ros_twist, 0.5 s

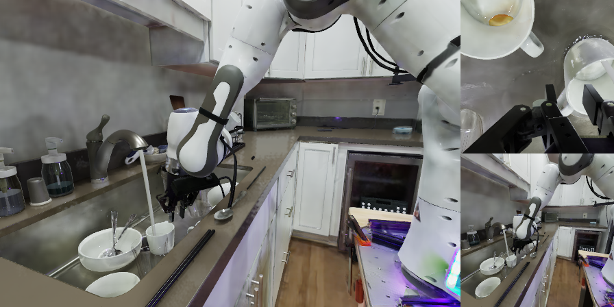R 649 -51 -87, 20 -10 -97, 50 87 2, 32. Camera 239 534 278, 35 -91 -23, -93 -36 0

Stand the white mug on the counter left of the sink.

twist: {linear: {x: 0.009, y: -0.004, z: -0.042}, angular: {x: 0.00, y: 0.00, z: 0.00}}
gripper: {position: 0.032}
